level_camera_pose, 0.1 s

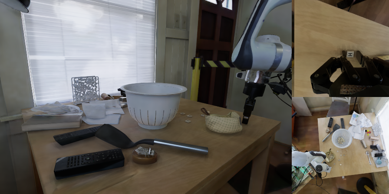R 437 261 703, -8 100 6, -55 0 -83, 35. Camera 275, 0 23 97, 100 -1 0
R609565426492600506445500417035

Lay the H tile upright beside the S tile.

R609565426492599506444500417035
